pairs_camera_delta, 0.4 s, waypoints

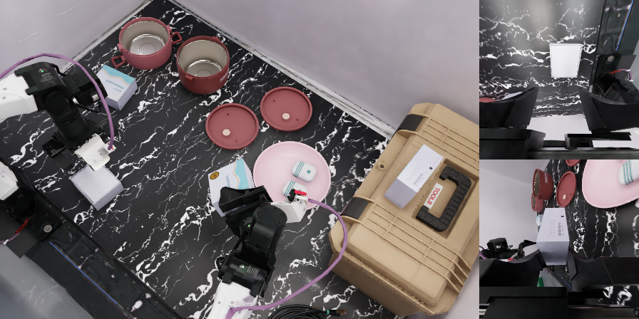R -15 84 1027, -11 -59 80, 43 70 57, 46. L -361 -20 1120, 18 64 75, -71 61 -35, 91. Camera 1131, 3 -45 -89

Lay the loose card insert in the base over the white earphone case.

R: position x=-50 y=+24 z=+52 rotation rx=-0.1 ry=-17.4 rz=+2.3 grip=-6 | L: position x=+3 y=-5 z=-6 rotation rx=-0.1 ry=+0.4 rz=-1.4 grip=+1
